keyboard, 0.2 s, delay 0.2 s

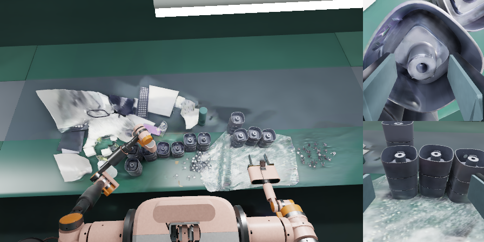R 400 1216 385, -3 34 94, 100 -2 4, 78. L -233 1268 458, 0 100 0, 81 0 -59, 42. Camera 1401, -2 89 45, 100 2 0

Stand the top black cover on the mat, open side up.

L> f3 x6
